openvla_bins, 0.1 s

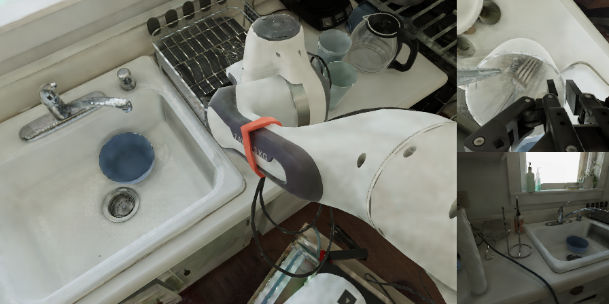R 65 -23 780, -1 45 89, -19 87 -45, 14. Camera 816, 0 -46 -89

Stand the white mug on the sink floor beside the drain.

128 128 128 128 128 127 0
